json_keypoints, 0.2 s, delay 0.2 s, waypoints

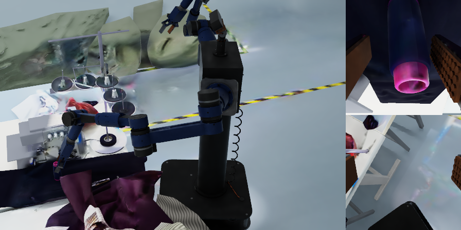R 246 -513 463, 56 -4 -83, -55 -76 -34, 75. L 735 289 109, 47 5 -88, -17 98 -4, 51. Base. Camera 146 1747 1417, 2 -83 -56, -100 -2 0
{"right": {"points": [179.3, -508.3, 562.5, 272.7, -476.5, 479.2, 220.1, -549.4, 447.1]}, "left": {"points": [678.1, 283.1, 214.7, 729.1, 323.6, 107.7, 741.1, 253.5, 110.6]}, "base": [0.0, 0.0, 0.000]}

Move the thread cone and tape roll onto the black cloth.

{"right": {"points": [179.4, -508.4, 562.5, 272.7, -476.5, 479.1, 220.1, -549.4, 446.9]}, "left": {"points": [674.1, 285.4, 216.7, 725.1, 326.3, 109.8, 736.9, 254.8, 112.7]}, "base": [-0.1, 0.1, 0.000]}
